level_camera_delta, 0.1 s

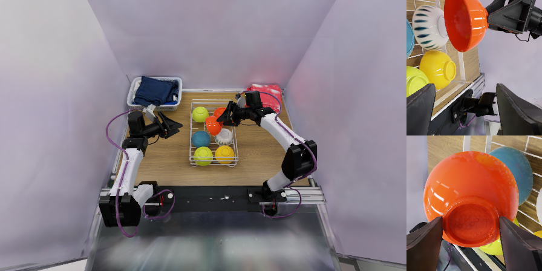R 105 735 509, -77 54 34, 60 79 11, 52. L -116 684 435, 76 26 60, 37 -92 -7, 57. Camera 952, 1 87 49, 100 -1 0

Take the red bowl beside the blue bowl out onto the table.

R500471489497505534459 L527475511496519482499
